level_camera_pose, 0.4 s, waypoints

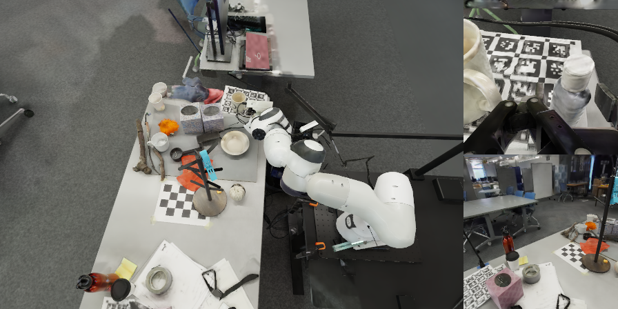R 166 1187 931, 11 50 86, 99 -1 -12, 56. Camera 1244, 0 89 46, 100 0 0
R542797483511550586599499488056

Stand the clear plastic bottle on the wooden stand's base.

R542797482510550586599500488000
